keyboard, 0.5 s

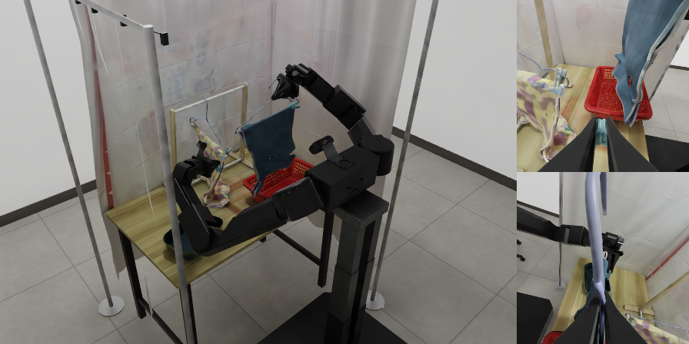R 63 770 1652, -70 34 -63, -71 -29 64, 4. L -170 1009 1543, 63 25 73, 77 -7 -64, 11. Base. Camera 1343, 0 56 83, 100 0 0

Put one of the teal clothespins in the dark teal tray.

R> a11 f2 k4 e4 l2 x4 L> a26 f53 s20 k6 q5 j5 x11
